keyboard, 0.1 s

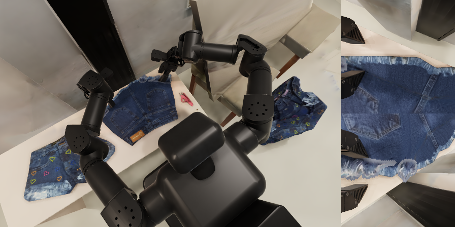R -59 1009 571, -41 91 -2, -3 0 100, 51. L -357 1013 399, -3 100 -5, 83 0 -55, 51. Camera 1038, 0 95 32, 100 0 0

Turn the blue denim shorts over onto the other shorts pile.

R> f1 s1 x5 L> x5
